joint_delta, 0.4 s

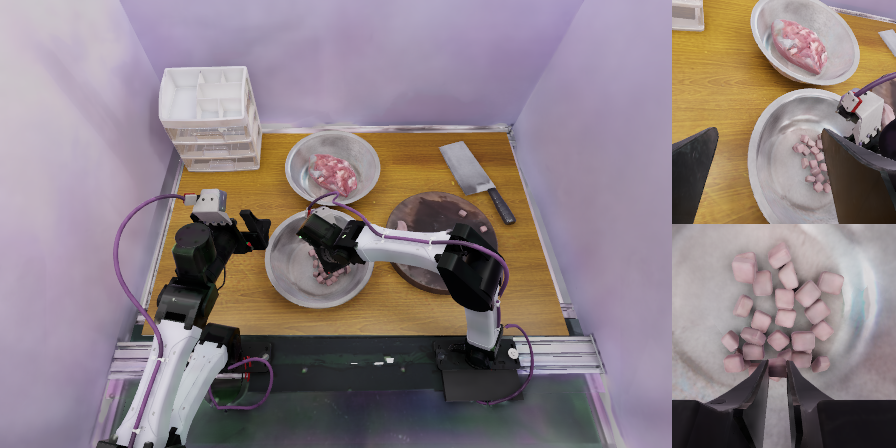R joints 61 112 79 -35 15 30, 231 53 55, 41 20 -89, 46 -89 1, 14. L joints -11 30 36 -19 4 -17, 251 236 247, 94 -25 -25, -17 -94 30, 86. Camera -169 45 965, 50 -1 -87, -1 -100 0

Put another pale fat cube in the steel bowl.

R498495499495499500520
